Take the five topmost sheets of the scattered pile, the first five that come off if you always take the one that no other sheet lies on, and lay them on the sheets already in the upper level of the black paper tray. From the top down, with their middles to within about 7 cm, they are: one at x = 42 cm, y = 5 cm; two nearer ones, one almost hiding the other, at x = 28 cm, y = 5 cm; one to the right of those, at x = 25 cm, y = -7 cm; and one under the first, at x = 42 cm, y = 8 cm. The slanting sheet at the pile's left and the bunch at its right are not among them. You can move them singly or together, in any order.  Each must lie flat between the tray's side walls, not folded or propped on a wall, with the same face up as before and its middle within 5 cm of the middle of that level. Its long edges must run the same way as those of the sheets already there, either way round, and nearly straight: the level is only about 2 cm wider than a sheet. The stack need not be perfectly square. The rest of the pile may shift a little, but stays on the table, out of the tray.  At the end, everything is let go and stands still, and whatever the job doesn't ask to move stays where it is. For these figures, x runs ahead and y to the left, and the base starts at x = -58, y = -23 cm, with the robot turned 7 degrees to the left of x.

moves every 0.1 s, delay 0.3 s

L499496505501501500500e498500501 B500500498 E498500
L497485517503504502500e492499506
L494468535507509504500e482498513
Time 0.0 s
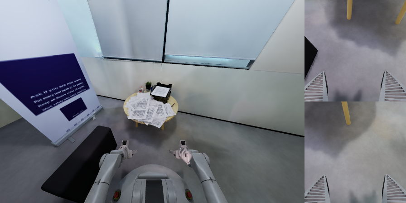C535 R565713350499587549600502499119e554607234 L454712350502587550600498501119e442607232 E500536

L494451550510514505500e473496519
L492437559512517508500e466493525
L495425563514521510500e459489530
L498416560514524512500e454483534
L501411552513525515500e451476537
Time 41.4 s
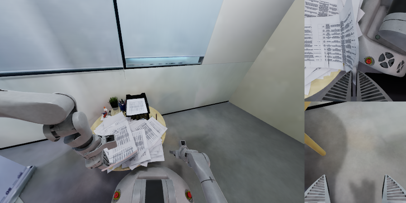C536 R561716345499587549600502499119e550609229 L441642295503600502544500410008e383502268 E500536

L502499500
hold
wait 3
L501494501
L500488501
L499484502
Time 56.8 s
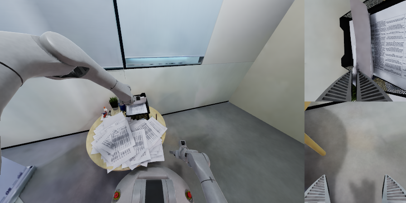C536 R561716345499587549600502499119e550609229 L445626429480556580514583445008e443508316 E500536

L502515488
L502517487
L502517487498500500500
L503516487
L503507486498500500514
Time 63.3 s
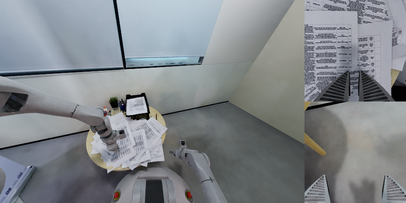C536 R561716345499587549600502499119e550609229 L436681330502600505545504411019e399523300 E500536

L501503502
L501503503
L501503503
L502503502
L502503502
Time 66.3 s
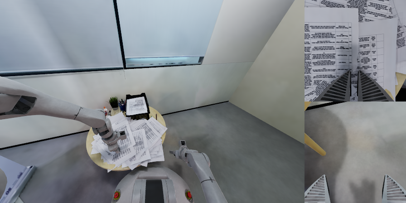C536 R561716345499587549600502499119e550609229 L436686332502600506545504411013e401526302 E500536

L500500499499499500495
L500500499499500500495
L499500499500500500508
L499494499
L499488500
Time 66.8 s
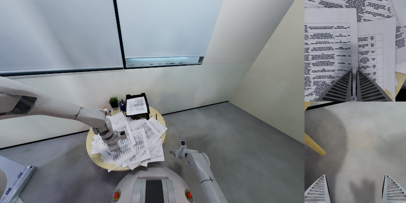C536 R561716345499587549600502499119e550609229 L436686332503600506545504411008e401526302 E500536

L498484502
L499483502
L499483501
L499489501
L499489501
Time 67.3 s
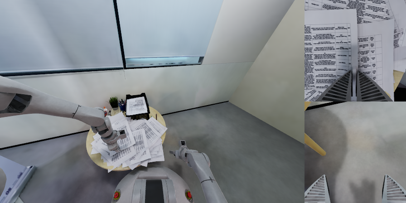C536 R561716345499587549600502499119e550609229 L436682332503600506545504411008e400524301 E500536

L499487500
L499484501
L499483501
L499483501
L499489501
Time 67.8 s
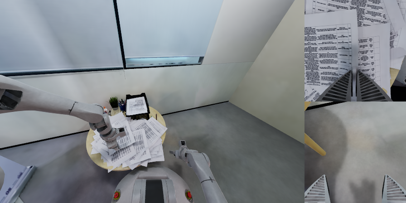C536 R561716345499587549600502499119e550609229 L436676332503600506545504411008e398520299 E500536

L499495501
hold
hold
hold
hold
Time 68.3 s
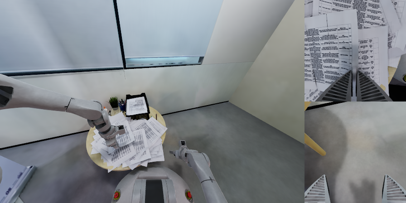C536 R561716345499587549600502499119e550609229 L436671333503600507545505411008e397517297 E500536

hold
hold
hold
hold
L498497504e502497501
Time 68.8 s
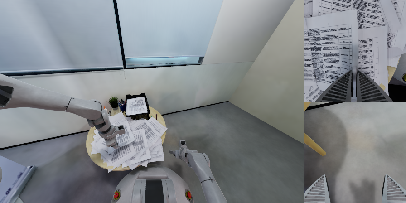C536 R561716345499587549600502499119e550609229 L436671333503600506545504411008e397516297 E500536

L494486516502501502500e504489501
L490470537506501504500e506478500
L483454552509501505500e509467498
L476439563511501506500e511456494
L473421572513500507500e512449489
L469407575514499508500e514445483
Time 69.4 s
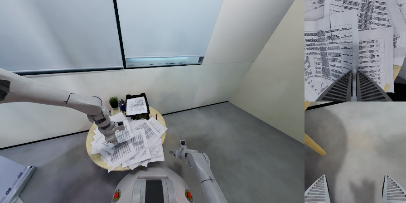C536 R561716345499587549600502499119e550609229 L433664340499600509545509411008e399510296 E500536

L465396571515498509500e514443476
L463388564516497509500e515443469
L463385554517496508500e514446463
L464387543516496507500e513452460
L468394532515495506500e512460461
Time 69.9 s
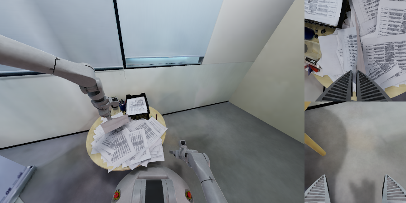C536 R561716345499587549600502499119e550609229 L417624369486595528544531416008e404487289 E500536

L472408523513495506500e511469465
L479429513509496504500e509477472
L487456507506498502500e505486482
L493478505504499501500e502494491
L499492504
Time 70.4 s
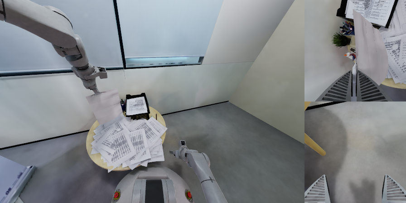C536 R561716345499587549600502499119e550609229 L401578384474585546546553429008e410468273 E500536

L501497503
L500498502
L500498502
L501498502
L501499502
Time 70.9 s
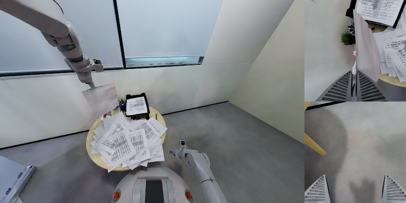C536 R561716345499587549600502499119e550609229 L399570385472583549547556432008e411465269 E500536

hold
hold
L499500503e502500502
L495500509500500501500e506500507
L488500517501498502500e510501515
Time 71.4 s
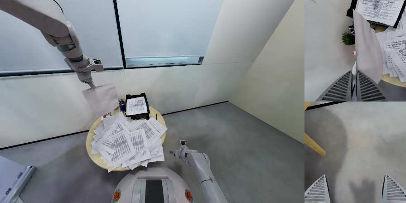C536 R561716345499587549600502499119e550609229 L399570385472582549546557432008e411465269 E500536

L483500526501497503500e515503523
L479500534502497504500e519506529
L479500542503498505500e523509534
L480500549504498506500e528514539
L484499556505499507500e531519543
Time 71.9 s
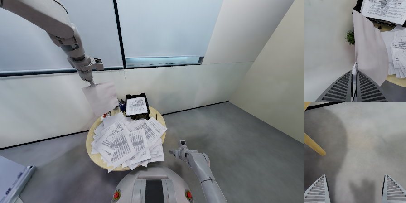C536 R561716345499587549600502499119e550609229 L394568394468580551546560434008e416466275 E500536

L491499562506501508500e534525544
L500500566506503508500e536531544
L512501568507505508500e538537543
L525503568507507508500e539542539
L539505567507509507500e539546535
